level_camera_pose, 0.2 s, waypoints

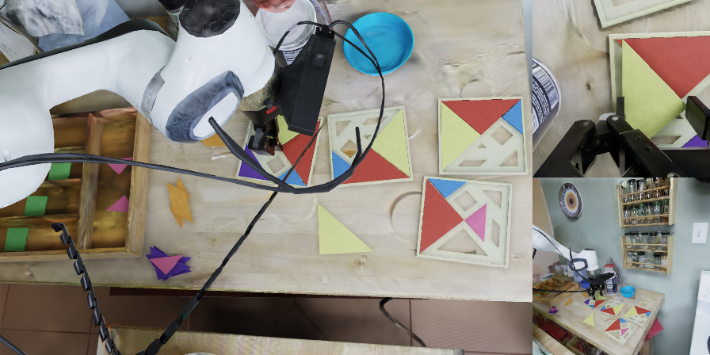R -170 833 350, 2 100 -1, -25 -1 -97, 59. Camera 856, -22 93 30, 97 23 0
R457708338502600499475499403059

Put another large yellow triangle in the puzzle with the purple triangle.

R457708340500600500477500403049
